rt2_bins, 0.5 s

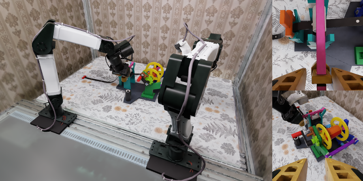R 266 -204 271, 42 79 -45, 88 -47 0, 23. L 312 72 139, 54 1 -84, 4 -100 2, 34. Camera -405 -304 598, 76 31 -58, 38 -92 0

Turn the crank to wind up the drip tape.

0 128 128 128 128 128 128 192 118 131 154 130 129 129 160
